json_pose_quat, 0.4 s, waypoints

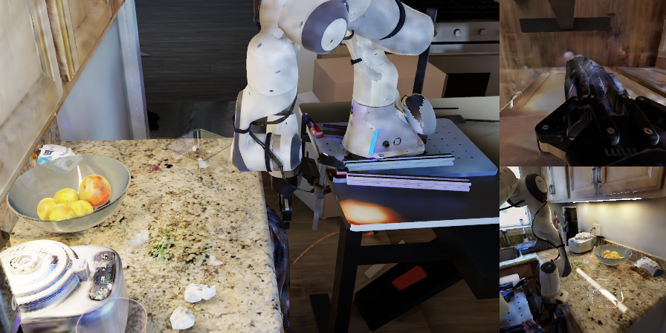R 226 27 -132, -6 7 -100, 7 100 7, 25. Camera 468 1233 796, -10 -85 -51, -99 11 0
{"arm": {"position": [0.226, 0.027, -0.132], "rotation": [0.029, -0.034, -0.998, -0.034], "gripper": 0.025}}

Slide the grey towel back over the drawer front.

{"arm": {"position": [0.250, 0.026, -0.137], "rotation": [-0.033, -0.028, -0.999, -0.033], "gripper": 0.026}}
